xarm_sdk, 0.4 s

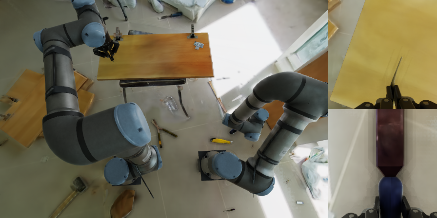R 264 -549 29, 0 0 -100, -85 -52 0, 32. L 564 280 537, -3 -2 -100, 38 -93 0, 7. Camera 11 21 1250, 33 0 -94, -5 -100 -2
right.set_servo_cartesian([263.6, -549.0, 28.7, 179.8, -0.1, -58.3])
right.set_gripper_position(314)
left.set_servo_cartesian([564.2, 279.7, 537.0, 179.9, 2.1, 22.0])
left.set_gripper_position(67)

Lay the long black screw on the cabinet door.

right.set_servo_cartesian([264.7, -549.1, 27.2, 179.9, -0.2, -58.4])
right.set_gripper_position(4)
left.set_servo_cartesian([590.1, 156.4, 519.2, 179.9, 2.1, 7.2])
left.set_gripper_position(0)
